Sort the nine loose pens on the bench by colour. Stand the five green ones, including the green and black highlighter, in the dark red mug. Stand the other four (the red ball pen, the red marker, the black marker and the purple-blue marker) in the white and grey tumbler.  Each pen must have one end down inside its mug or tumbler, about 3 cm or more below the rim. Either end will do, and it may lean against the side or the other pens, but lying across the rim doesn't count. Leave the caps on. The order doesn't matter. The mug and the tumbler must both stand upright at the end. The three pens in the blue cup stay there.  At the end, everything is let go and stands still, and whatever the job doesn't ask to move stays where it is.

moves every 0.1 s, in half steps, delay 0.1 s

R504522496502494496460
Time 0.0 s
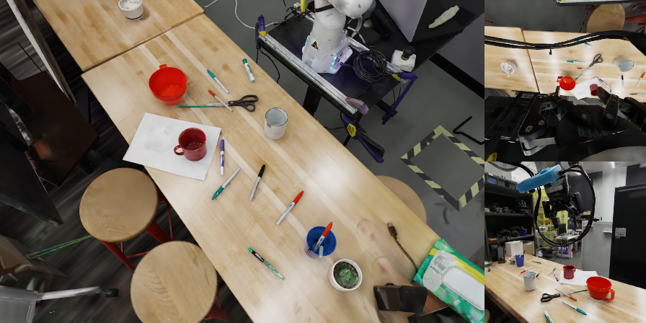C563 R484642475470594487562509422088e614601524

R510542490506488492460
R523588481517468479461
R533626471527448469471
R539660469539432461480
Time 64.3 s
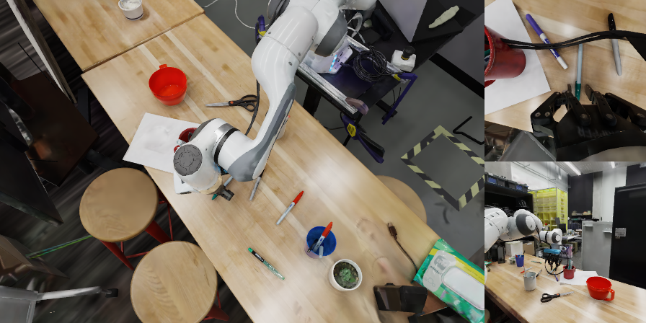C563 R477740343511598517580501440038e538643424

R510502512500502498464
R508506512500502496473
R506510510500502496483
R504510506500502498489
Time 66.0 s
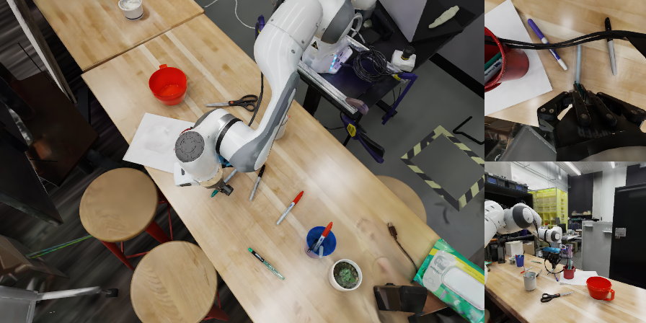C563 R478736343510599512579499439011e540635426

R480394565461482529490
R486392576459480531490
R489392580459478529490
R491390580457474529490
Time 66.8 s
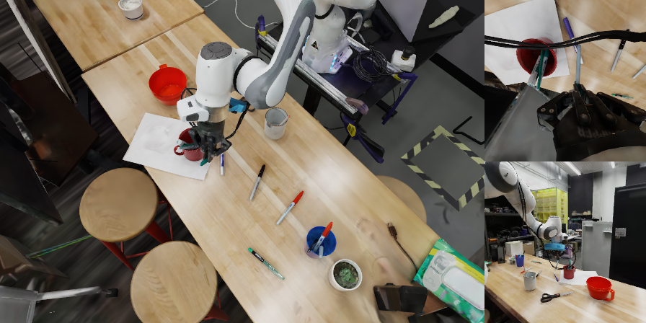C563 R470711357485594470588499453011e551600452

R471414543461478521490
R463422539459480521490
R457426537457480523490
R449432534457482523490
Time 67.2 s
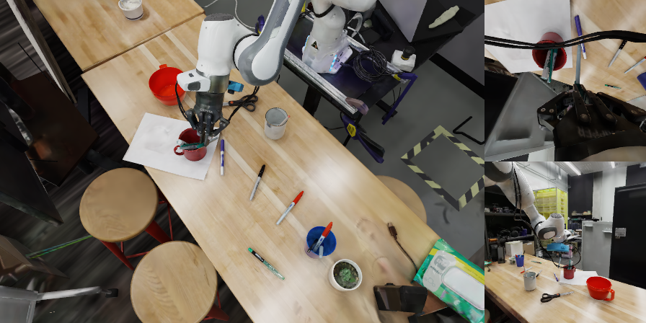C563 R467701365481583448592497462011e552593464

R445436530455482525490
R443446522457484523490
R448454512459484521490
R454466498467486517490
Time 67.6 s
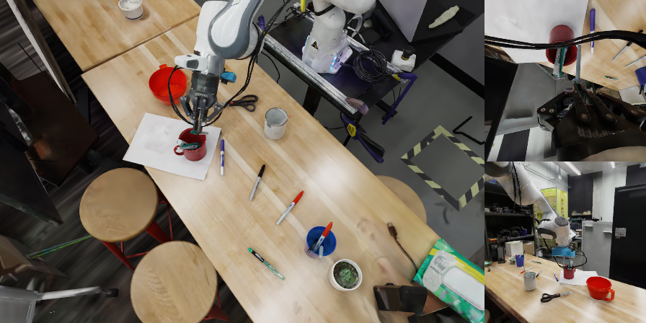C563 R461698373478569431594497467011e552591469

R460476487476490513490
R471480481486492512490
R475480475490492510490
R477480475494492508490
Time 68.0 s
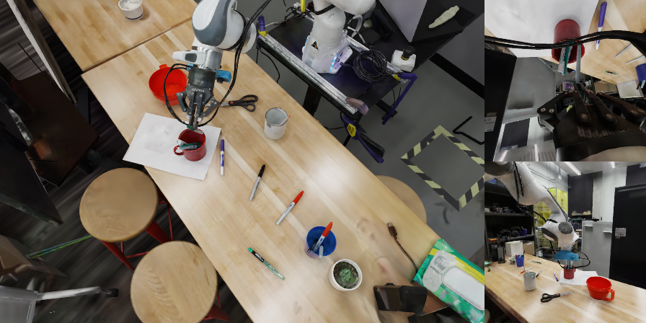C563 R459697375477561424595497469011e550591471

R475480475494494508490
R475480477494494506490
R475480477494494506490
R473480479494496506490
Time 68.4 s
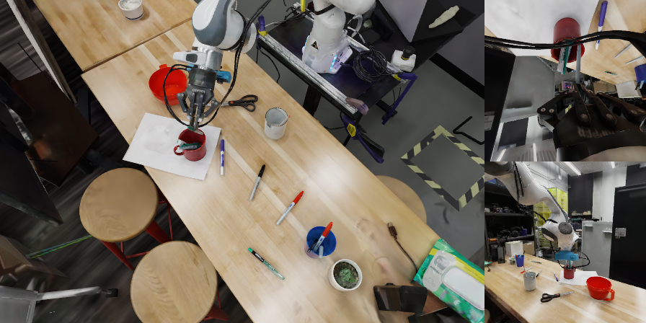C563 R459697374478561424596498471011e550591471

R475484483496498504490
R482492489
R492498494
R500502496
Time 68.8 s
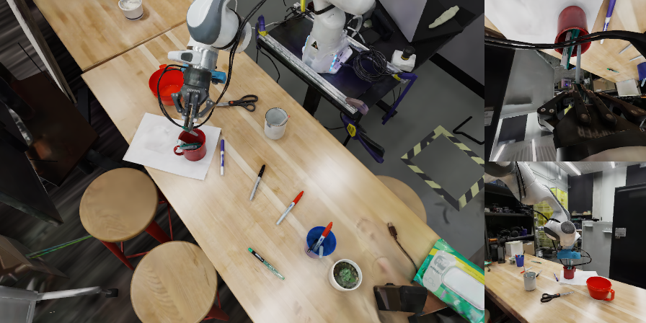C563 R456694372478558422596499472011e549592470

hold
hold
R502498504
R502498504
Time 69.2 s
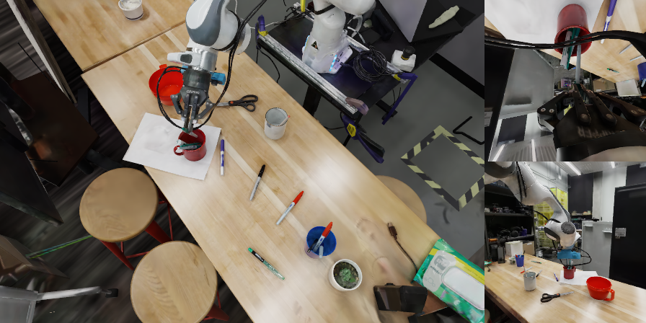C563 R456695371478559422596499472011e548592469

R502498504
R502498504
R502498504
R502498504
R502498504
R502498504
R502498504
R502498504
R502498502
R502498502
R502506504
R502512506
R500532508
R498548508
R496564506
R494578500
R494586496
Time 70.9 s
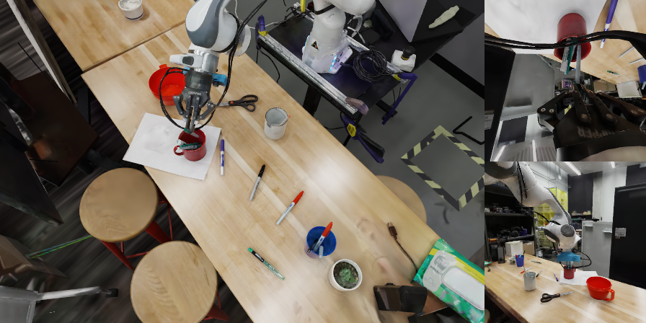C563 R456699373478559423596499472011e547593469

R492588494
R490576492
R486564490
R482546485
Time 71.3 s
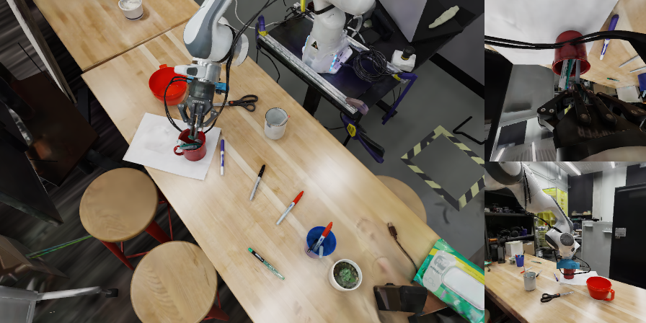C563 R458710374478560423596499472011e544595466

R482532485
R482520485
R484514485
R484510487496500504517
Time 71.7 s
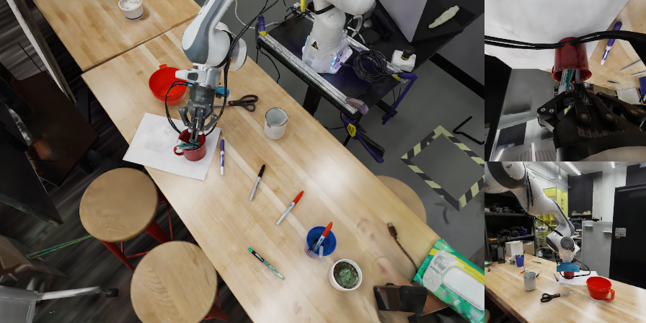C563 R457715374478560423596499472011e541597464

R484510487496500504517
R486510488496500502516
R486510488498500502507
R488512490
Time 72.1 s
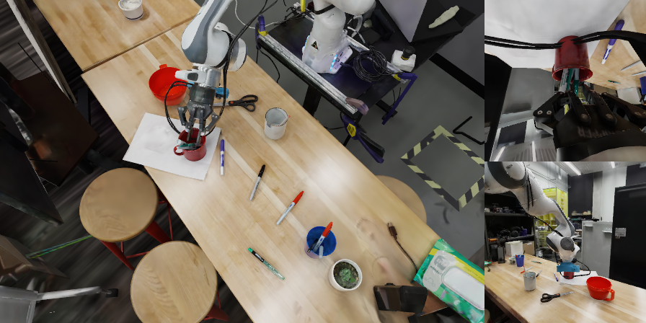C563 R457714374478559423596499472028e541597463

R490510494
R494506496
hold
hold
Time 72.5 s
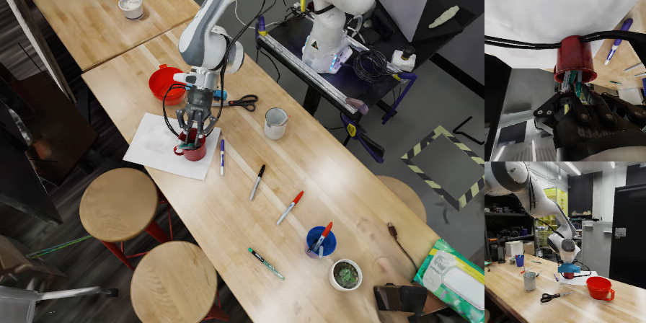C563 R455716373478559422596500472028e539599462

R504496500
R504496500
R504496500
R504496500
R504496500
R504496502
R504496502
R502496502
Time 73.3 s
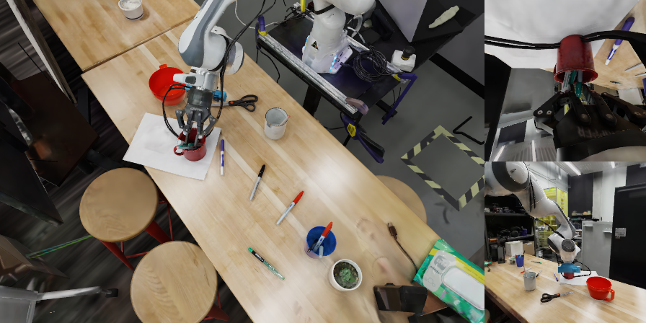C563 R455716372478559422596500472028e539599462

R502496504
R502496504
R502498504
R504498504
R504500502
R504502502
R504502504
R504502504
hold
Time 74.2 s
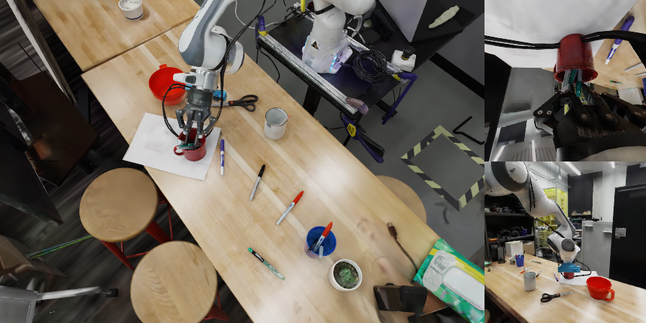C563 R455716372477559422596500472028e540599462

hold
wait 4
R504494502502500498500
R508486506506498498500
R518480505516496495500
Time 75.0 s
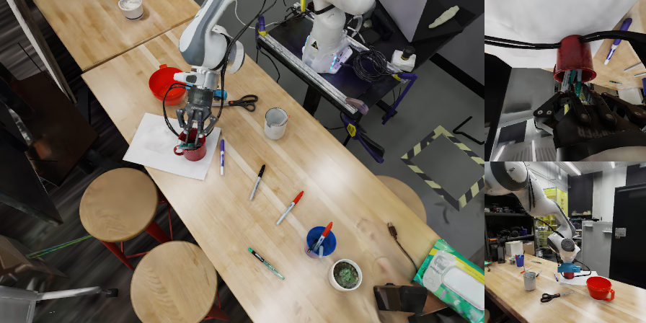C563 R456716373477559422596500472028e540598462

R528476503526494491500
R538476493534494489513
R546480486540494489513
R549488482542492489510
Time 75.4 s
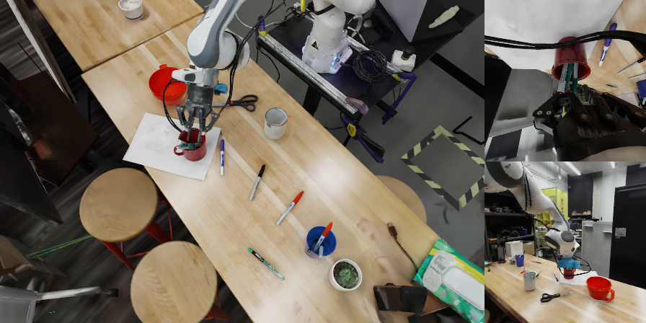C563 R458713374481567429597500474030e543597463

R547498484544492489500
R543506485546492488500
R538514487550492488500
R541522483556490486500
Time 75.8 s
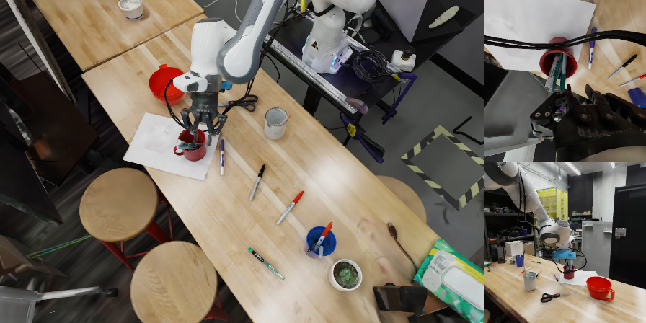C563 R466711370488584447598501480041e548595462

R539526477560488486500
R531540469574484488500
R523556461586482489500
R509572458592484493500
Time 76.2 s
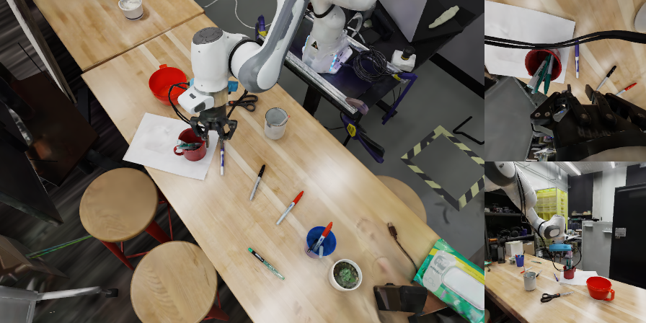C563 R474711368497595470599499488041e550595459

R495584456592484497500
R483590459588488503500
R477592465582490505500
R473584473570492506500
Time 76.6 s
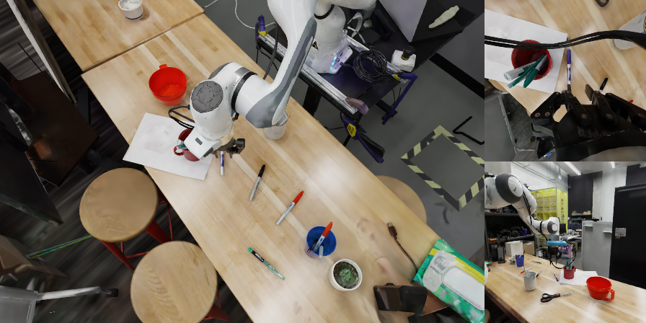C563 R482719363503599516600497499041e548610440

R473574481558494508500
R472562489542498507500
R472550497530500507500
R474534501520502507500
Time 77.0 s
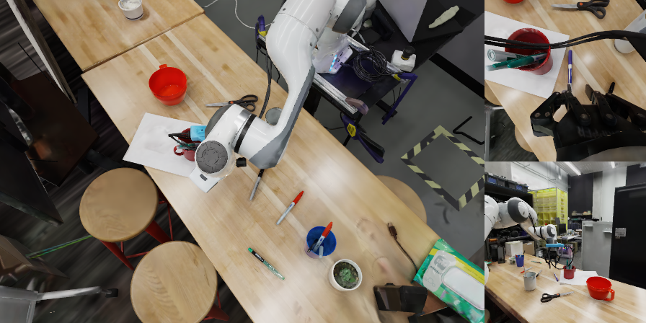C563 R482728361502592539600497502041e545628427

R476520503514502504500
R480512505510504504500
R484508507508504504500
R486510510508504504500
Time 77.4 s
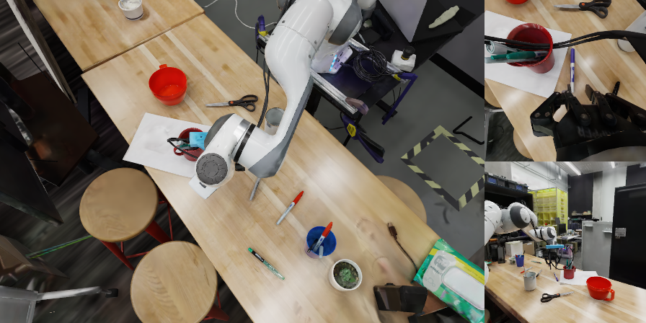C563 R481730360500590544600498503041e544635424

R486512512508504502500
R488514508506502502500
R488512502
R494506496
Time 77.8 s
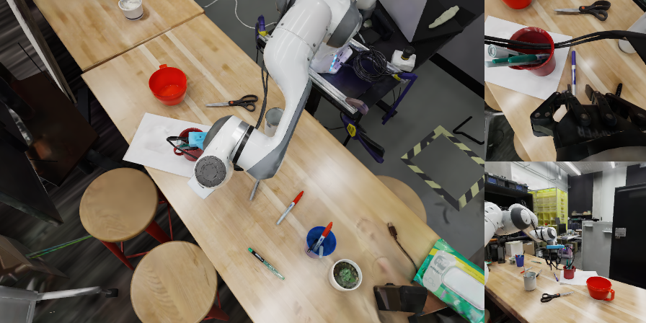C563 R479731361500589546600500502041e543637424

R498500494
R502494494
R504494496
R504496500
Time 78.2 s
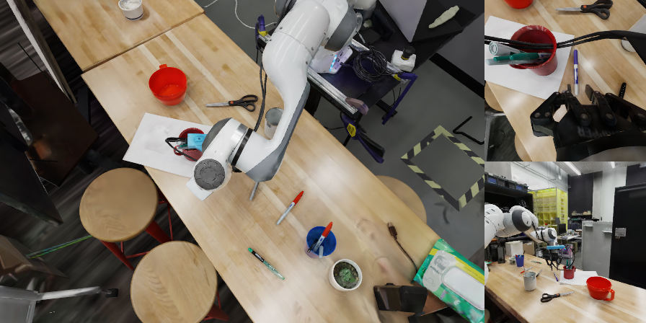C563 R478732361499588547600500501041e542639423

R504498502
R504500504
R504498504
R504498504
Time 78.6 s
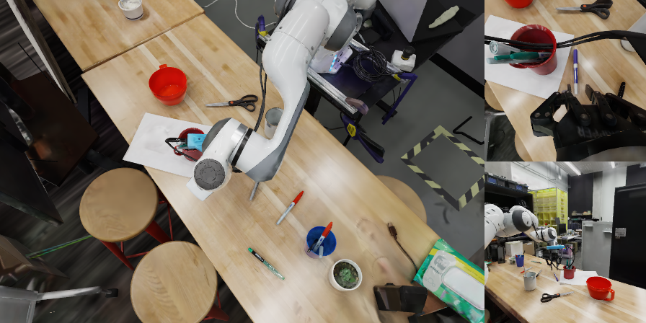C563 R478732360499589547600500502041e542639423

R504498502
R504498502
R502498504
R502498504
R502498504
R502498502
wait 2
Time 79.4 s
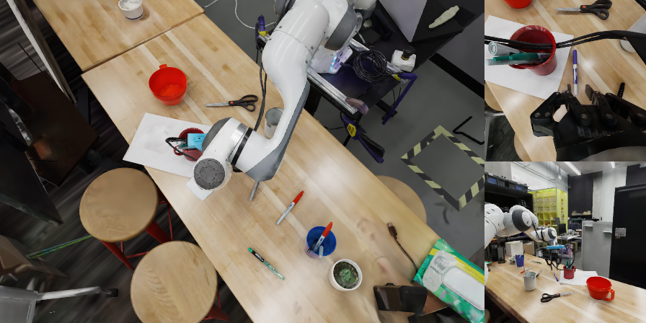C563 R479732361500588547600500501041e542638423

hold
hold
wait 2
R500506506
R500510514
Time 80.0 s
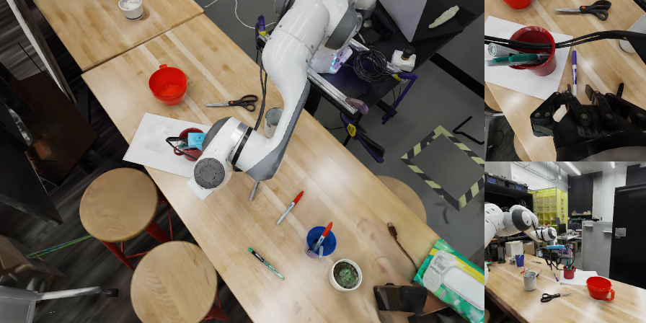C563 R479732361500588547600499501041e542637424

R501520524500498500500
R503526532
R503530530
R503528524
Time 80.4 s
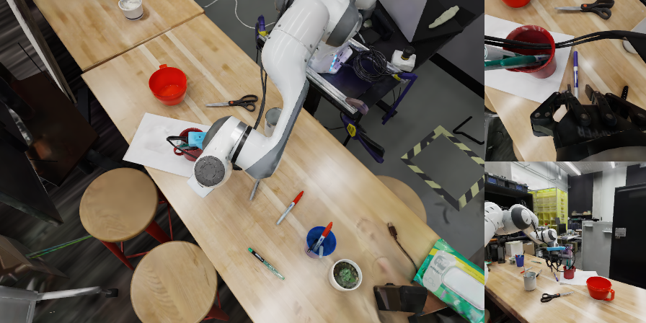C563 R479735364500588547600500501041e542636424

R503522516
R502516508
R502510504
R500506500
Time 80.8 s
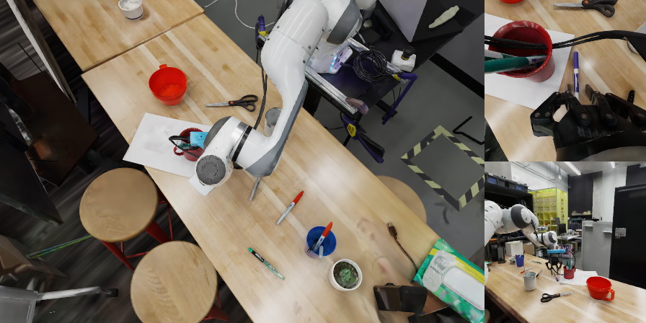C563 R479739367500588547600499501041e543635425

hold
hold
hold
hold
R498498500500498502460
